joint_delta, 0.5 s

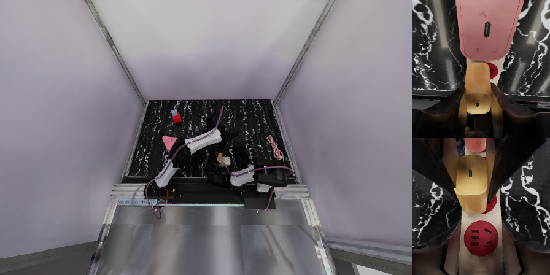R joints 83 93 27 5 74 63, 183 -77 47, 97 2 -24, 1 -100 -5, 46. L joints -59 131 120 -78 -6 -62, 216 -70 86, 10 5 -99, 6 -100 -4, 27. Camera -168 -2 964, 50 2 -86, 1 -100 -2

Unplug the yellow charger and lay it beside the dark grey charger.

R503509498486446496456 L500481494494506500473
